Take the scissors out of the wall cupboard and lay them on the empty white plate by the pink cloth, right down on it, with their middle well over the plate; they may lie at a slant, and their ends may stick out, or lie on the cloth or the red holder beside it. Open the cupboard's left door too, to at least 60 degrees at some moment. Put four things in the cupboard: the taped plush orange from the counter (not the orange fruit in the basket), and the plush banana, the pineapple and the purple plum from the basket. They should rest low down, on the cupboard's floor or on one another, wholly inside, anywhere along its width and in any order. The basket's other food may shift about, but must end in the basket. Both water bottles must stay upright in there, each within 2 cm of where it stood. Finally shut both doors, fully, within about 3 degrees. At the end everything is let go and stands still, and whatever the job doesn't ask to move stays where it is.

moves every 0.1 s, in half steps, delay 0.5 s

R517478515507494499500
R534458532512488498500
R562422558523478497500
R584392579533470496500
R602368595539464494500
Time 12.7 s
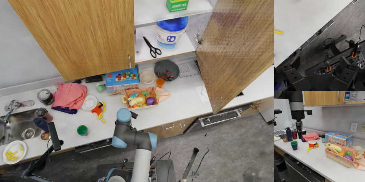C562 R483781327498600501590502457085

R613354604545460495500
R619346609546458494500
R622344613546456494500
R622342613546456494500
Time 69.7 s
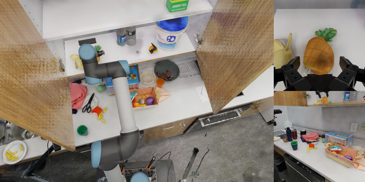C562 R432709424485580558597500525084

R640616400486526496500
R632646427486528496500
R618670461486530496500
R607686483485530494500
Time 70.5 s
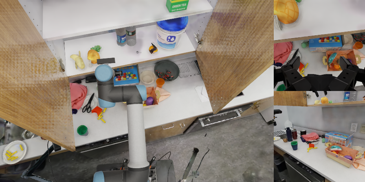C562 R462716393496585552599499510084

R599700531479542494500
R600700535477544493500
R603698538475548492500
R604698540472550491500
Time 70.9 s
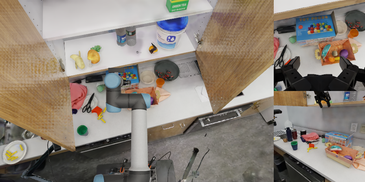C562 R475739392504588546600497497084

R606696543471554490500
R609694546470556491500
R611692549468560490500
R614690552468562490500
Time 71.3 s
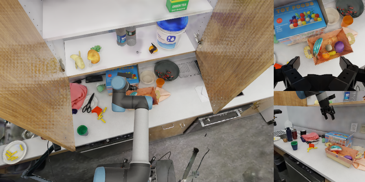C562 R486763396513592537598493481084

R615684554466564489500
R616682555464566488500
R605662551467562488500
R595642547470556488500
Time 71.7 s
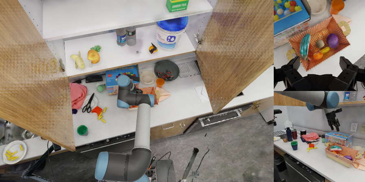C562 R498787401523595522591486461084

R568600533478540492500
R543564522486526496500
R526536513493514498500
R513518507496506498500
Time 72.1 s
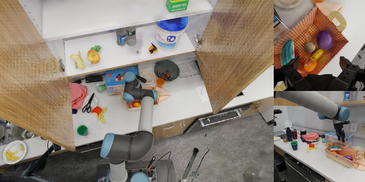C562 R512809407531595501577476442084

R508510504
R507506502
R504504502
hold
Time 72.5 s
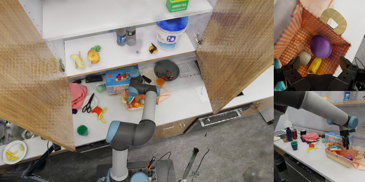C562 R520822412533593486565467431084

hold
hold
hold
hold
